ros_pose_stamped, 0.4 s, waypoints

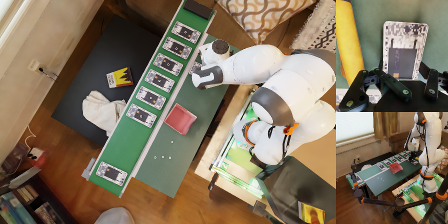R 367 -176 304, -2 2 -100, -12 99 2, 80. Camera 374 217 1407, 5 -8 -100, -85 -52 0
pose: {position: {x: 0.3670, y: -0.1758, z: 0.3041}, orientation: {x: 0.059, y: -0.998, z: -0.009, w: 0.010}}
gripper: {position: 0.0798}

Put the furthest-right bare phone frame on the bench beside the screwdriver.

pose: {position: {x: 0.3722, y: -0.1806, z: 0.2916}, orientation: {x: 0.068, y: -0.998, z: -0.001, w: -0.001}}
gripper: {position: 0.0397}
